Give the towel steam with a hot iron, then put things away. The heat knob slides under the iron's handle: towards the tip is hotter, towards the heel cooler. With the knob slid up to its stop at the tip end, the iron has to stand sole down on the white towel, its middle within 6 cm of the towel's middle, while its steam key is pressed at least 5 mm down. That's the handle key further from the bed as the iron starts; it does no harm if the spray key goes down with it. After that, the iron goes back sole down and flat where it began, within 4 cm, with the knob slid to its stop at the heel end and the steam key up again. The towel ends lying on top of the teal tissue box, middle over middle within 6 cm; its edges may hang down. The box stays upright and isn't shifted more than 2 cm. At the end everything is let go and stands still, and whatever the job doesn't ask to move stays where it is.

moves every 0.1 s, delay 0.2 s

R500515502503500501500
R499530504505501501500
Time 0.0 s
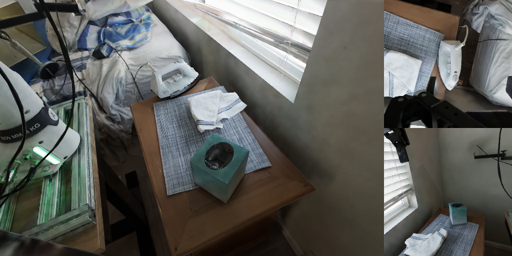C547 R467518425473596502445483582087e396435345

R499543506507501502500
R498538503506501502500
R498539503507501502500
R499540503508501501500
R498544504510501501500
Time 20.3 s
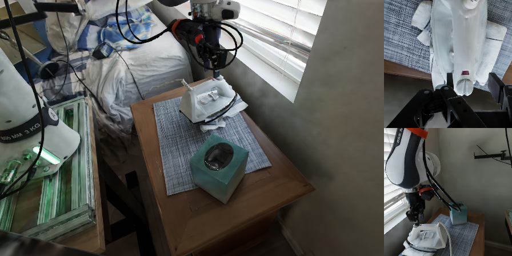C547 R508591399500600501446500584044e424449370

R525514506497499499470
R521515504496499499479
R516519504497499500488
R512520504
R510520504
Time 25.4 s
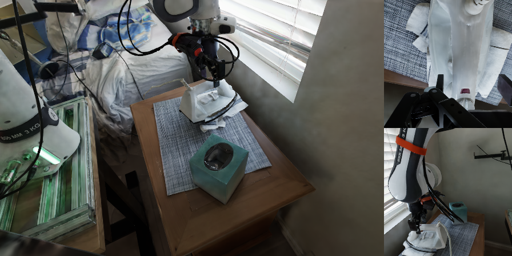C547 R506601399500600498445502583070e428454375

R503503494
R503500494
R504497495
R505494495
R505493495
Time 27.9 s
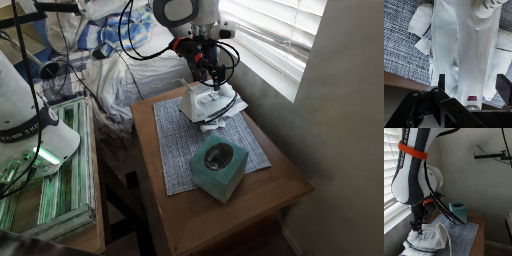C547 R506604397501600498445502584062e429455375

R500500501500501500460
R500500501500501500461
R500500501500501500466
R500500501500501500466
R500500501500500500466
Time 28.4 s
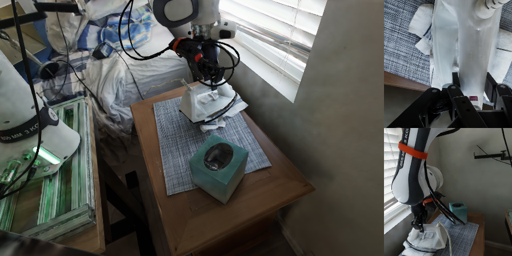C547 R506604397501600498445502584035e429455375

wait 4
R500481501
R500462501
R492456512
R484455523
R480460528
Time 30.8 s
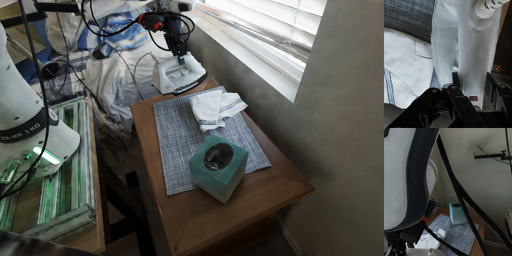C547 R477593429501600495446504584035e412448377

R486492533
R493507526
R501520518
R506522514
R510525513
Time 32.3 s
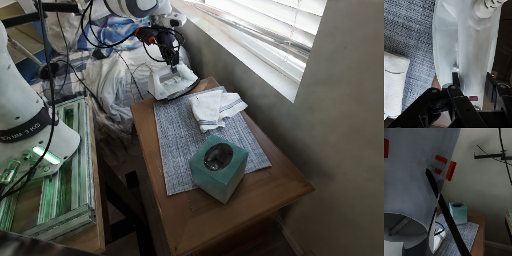C547 R468608438500600493446506584035e413456388

R510506512504498500490
R509503512504499500490
R509503511504499500490
R509503511504499500490
R509503511504499500490
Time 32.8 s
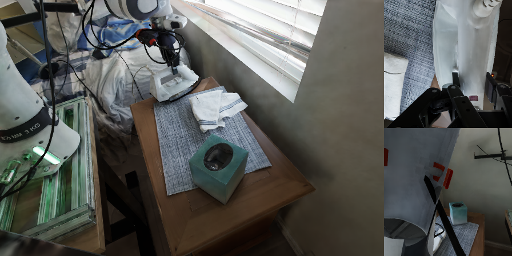C547 R468609438500600493446506584035e414457389

R508503510503499499490
R506502507
R503502505
R501502503
R501502502
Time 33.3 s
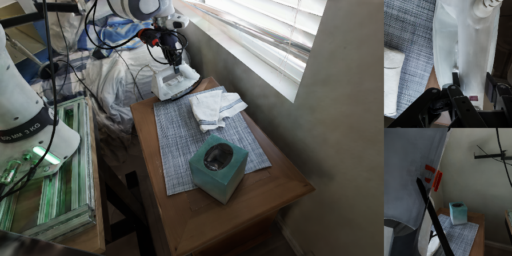C547 R470609441500600496446504584035e415458389

R501502502
R501502502
R500502501
R500502501
R500502500
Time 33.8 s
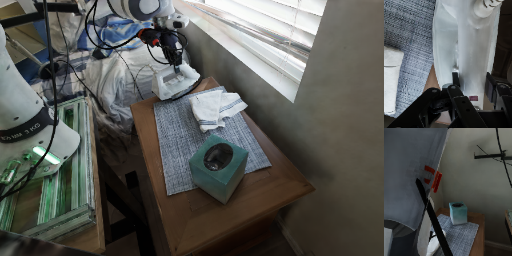C547 R470609441501600497445503584035e415458389

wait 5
R500502500500500500527
R500502500500500500527
R500502500500500500527
R498502497499500501518
R497500495499500501510
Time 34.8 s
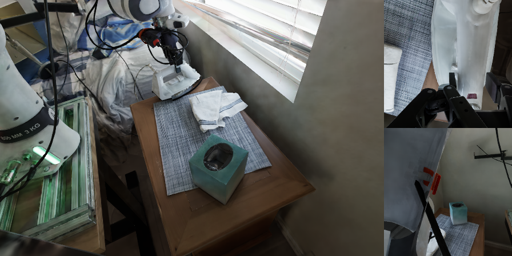C547 R471610442502600498445503584047e415458390

R497498495
R498497496
R498497496
R498497496
R497497496
R497497496
R497497496
R497497497
R499497501506500505526
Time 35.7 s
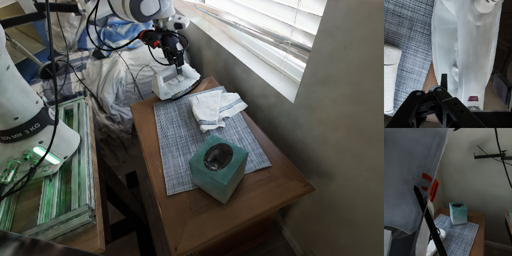C547 R471611442502600497445503583061e416459390

R501497504512500509526
R504498506518501512523
R509499506520501512514
R510500507521501511506
R509501509521501510500
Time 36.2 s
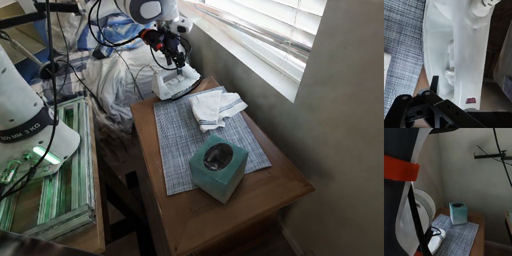C547 R470610443491599508446488583084e422458385

R508503512521501510500
R507505513520501511500
R506509513520501512500
R506512514520501514500
R506516516515501511500
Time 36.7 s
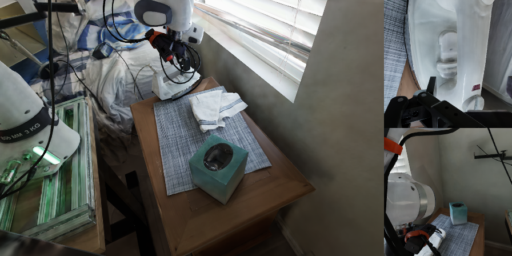C547 R472608444477591534450459576087e436459373

R506519517510501507500
R504519517506501504500
R500519518503501503500
R499518516502502502500
R500519513
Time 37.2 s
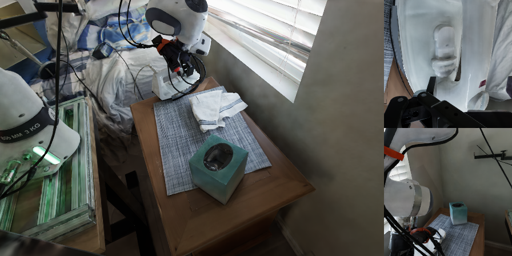C547 R473610447468582547454443568087e445463367

R502518510
R503517508
R505515506
R505514505
R505514505
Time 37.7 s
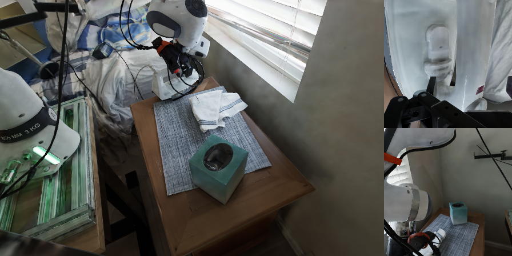C547 R471611449466580549455441567087e446466368

R505513505
R504513504
R503510503
R502505502
R501501502
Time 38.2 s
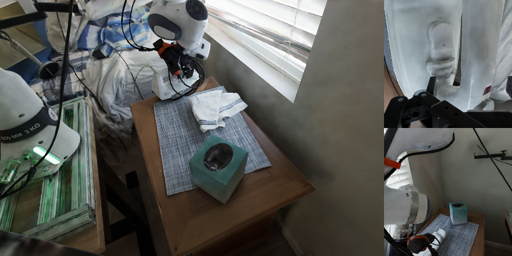C547 R472614450467581549456441567087e448468369

R500498501
R499497500
R499498499
R499498498
R499498498
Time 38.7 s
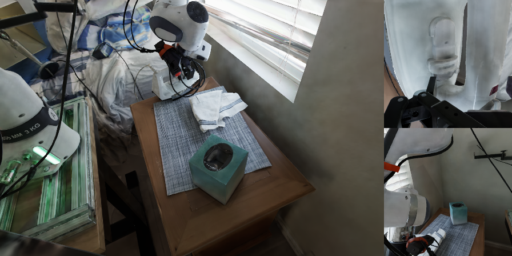C547 R473615451467580550456441568087e449469369

R499498498
R499498498
R499498498
R499498498
R494499496
R488500494500500501500
R483500491
R482500489
R482499488
R486498490
R488498490
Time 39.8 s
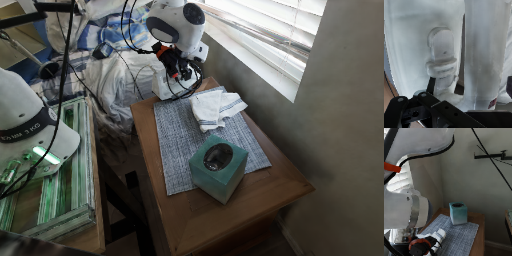C547 R470616450467580550457441568087e448469369

R489497490
R488497490
R488497490
R488497490
R490497491
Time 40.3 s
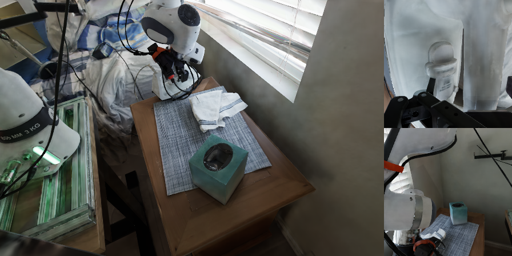C547 R466616448467581549457441568087e448468369

R492497493
R495497494
R496497495
R497497496
R497497496
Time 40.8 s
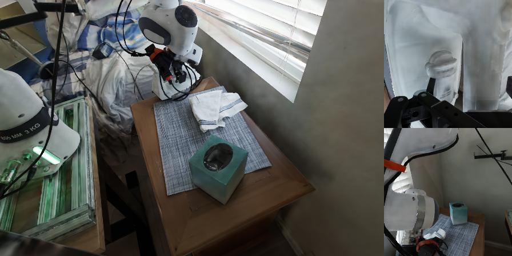C547 R464616447467581549457441568087e447467368

R497498497
R497499497
R497500498
R498501499
R498501500
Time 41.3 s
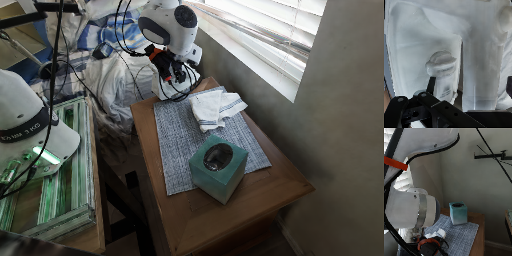C547 R464615446467580550457440568087e448466367

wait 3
R504493496
R509485492499501500500
R515470483
R521457476
R527455470498504500460
R529458467495507500460
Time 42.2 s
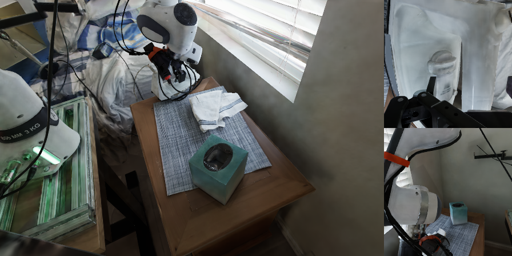C547 R465612443467580550457441568087e446463365

R528472467491512500460
R526484470488515500460
R525494473486518499466
R527501475485519498475
R528504476484520498484
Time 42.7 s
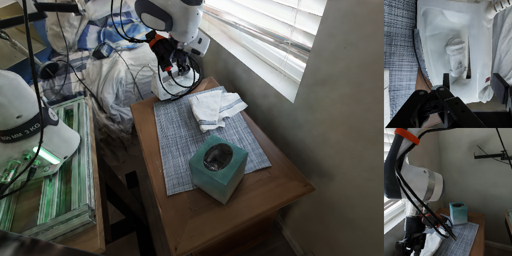C547 R474602431474584547467446577052e438454360

R530505476484521497493
R531505476484521497500
R532504476484521497500
R532503476484521497500
R533503477484521497500
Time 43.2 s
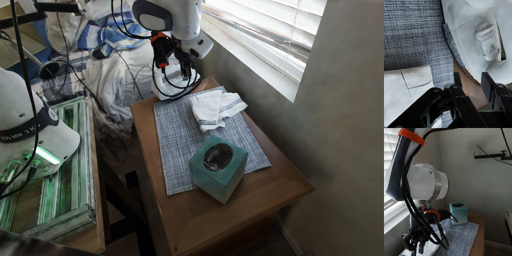C547 R482604420485592536489463592031e434452362

R533503477484521496500
R533504478484521496500
R527502487489515496500
R526503489490514496500
R527504489490513497500
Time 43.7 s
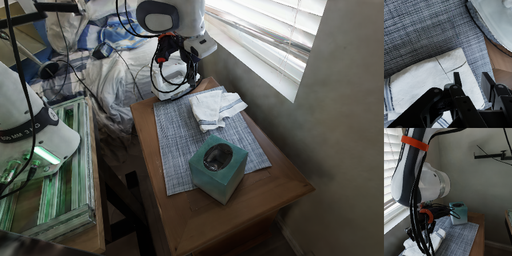C547 R490606409493598519513482597031e432452367

R528506488490512497500
R524506494492508497500
R523507497493507498500
R522507498493506498500
R523506498493506498500
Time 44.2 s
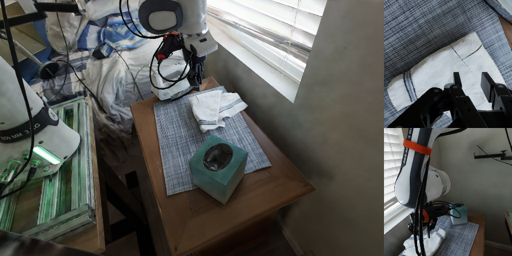C547 R495606403497599510528491596031e430453370

R522506499493506499500
R522506499494505499500
R522506499494505499500
R522505499494504498500
R520505501495503498500
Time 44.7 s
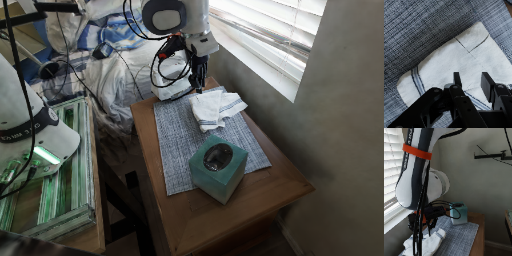C547 R497607400498600505536496593031e430454372

R518504504496501499500
R516503506497500499500
R516503506497499499500
R516502506497499499500
R515502506497499499500
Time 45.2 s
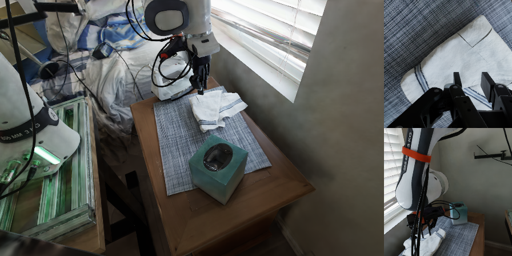C547 R498608399499600503540498592031e430455374

R514502506
R510502505
R506502502
R503501500
hold
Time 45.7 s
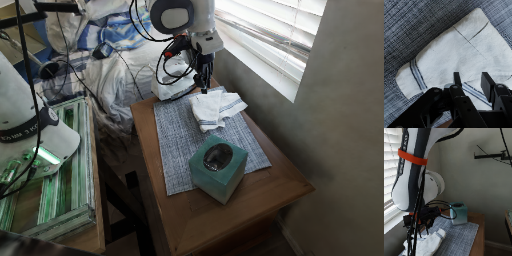C547 R502609400500600500539500592031e431457376

R499498499
R498498500
R498498500
R498498500
R498498500
R498498500
R498498500
R498498500
R500513502
R502527505501498500500
R502530505
R507538506
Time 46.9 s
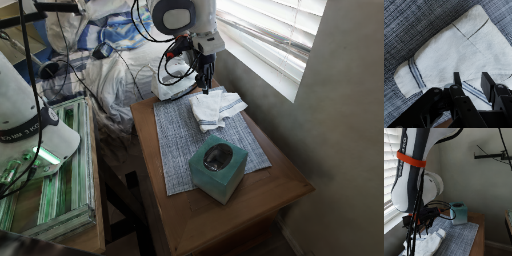C547 R502610400500600499539501592031e432458377

R511540507501498499500
R513539507501498498500
R513535507502498498500
R512531507502498498500
R510527506502499499500
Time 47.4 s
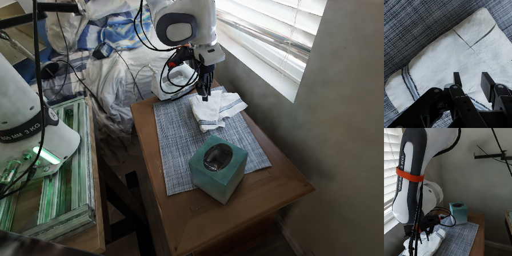C547 R502619401498600498537502593031e436464380

R510523505
R509521505
R508519504503499498500
R507519504503499498500
R506519503502499498500
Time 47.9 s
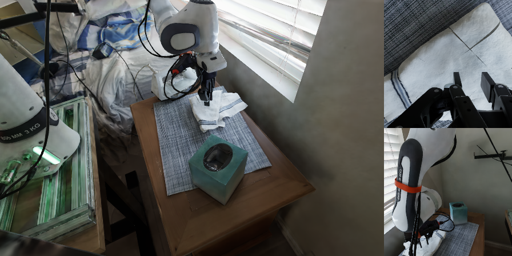C547 R503626402498600498536503593031e439469382

R506517503
R506515503
R506513503
R506511503
R506511503
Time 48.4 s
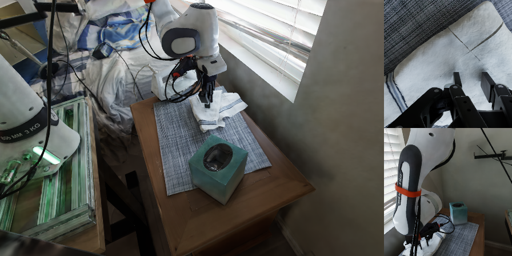C547 R503628402498600498536502593031e441471383

R506511502
R505510502
R504508501
R503507500
R502505500
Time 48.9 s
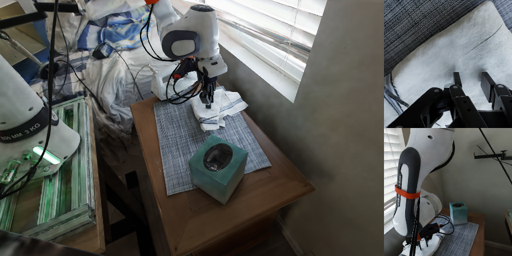C547 R504630403500600500536500593031e442472383

R501505500
R501505500
R500505499
R500505499
R500505499
R500504499
R500504499
R500504499
R500504499
R500504499
R500505499500500500469
R500505499500500500469
R499505499500500500472
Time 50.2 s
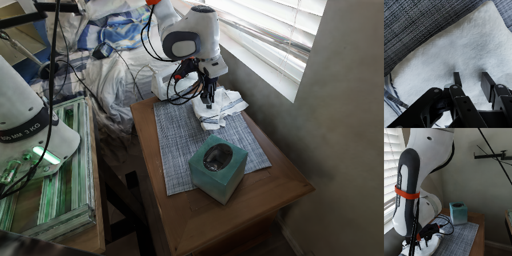C547 R505630403500600500536500593029e442472383

R498505499500500501482
R497505500500500501490
R497505500499500501491
R497505500499500501491
R497505500
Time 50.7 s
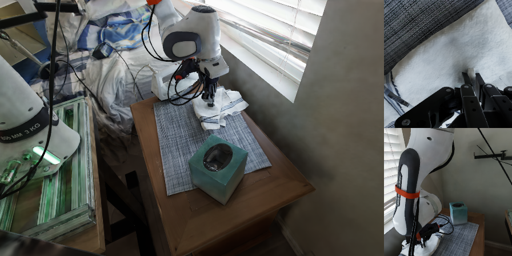C547 R506630403500600501536499593009e442472382

R497505500
R496505500
R496505500
R496505500
R496505500
R496505500
R496505500
R496505500
R496505500
R496505500
R496505500
R496505500
R496505500
R496505500
R496505500
R496505500
R496491500
R496478500
R496465499
R495453499
R492443496
R489438494
R485428488
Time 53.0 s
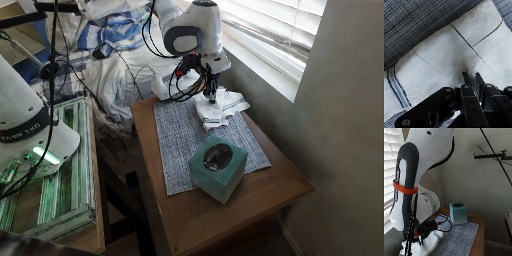C547 R508625404501600501535498594009e440469382

R482421483498501502491
R481415479499502502491
R478434482499502503491
R477434481499502503491
R477433479499502503491
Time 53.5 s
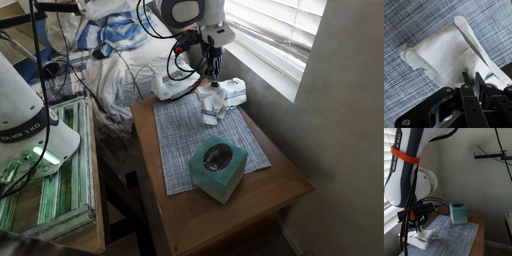C547 R511603402502600501534498594009e431457375

R478426477499502503491
R478420477499502503491
R477417477500502503491
R476438482500502502491
R476462487500502502491
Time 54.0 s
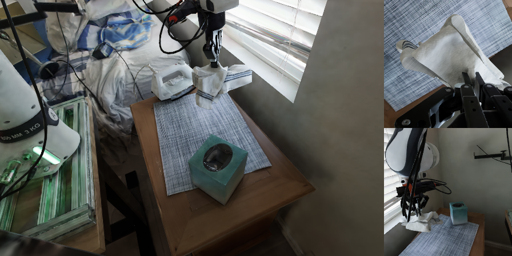C547 R511580397502600500534499594009e421446364

R476483490500502502491
R478495492499502503491
R481498493498502503491
R483497494498502502491
R486495495
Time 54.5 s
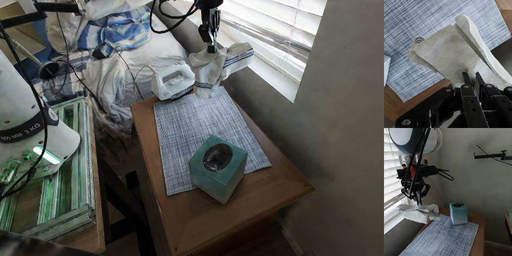C547 R509569394501600502534498594009e415440355

R490494497
R494494498
R498496498
hold
hold
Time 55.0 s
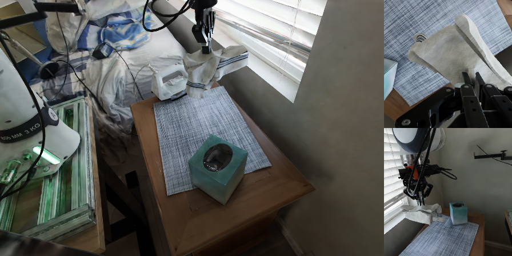C547 R505568393500600500536500593009e413439353

R502502501
R502502501
R502502501
R502502501
R502502501
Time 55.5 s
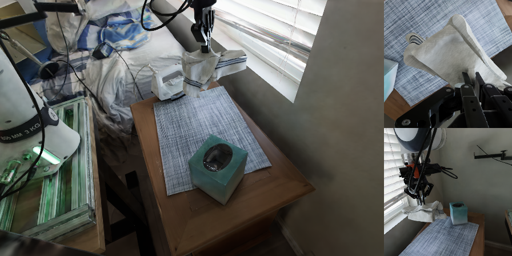C547 R504567393500600501536500593009e412439352

R502502501
R502502501
R502502501
R502501501
R503501501
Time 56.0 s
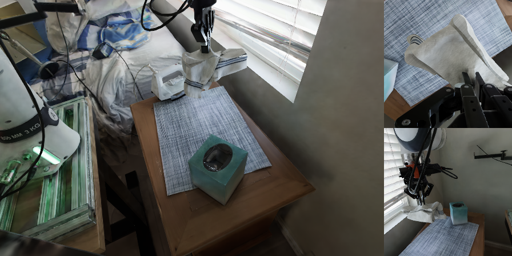C547 R504567393500600500536500593009e412439352

R503500501
R503500501
R503499501
R502499501
hold
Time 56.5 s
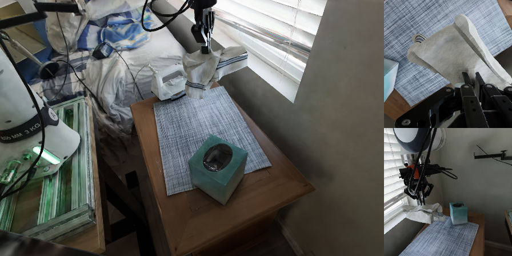C547 R504568393500600500536500593009e413439352

hold
hold
hold
hold
hold
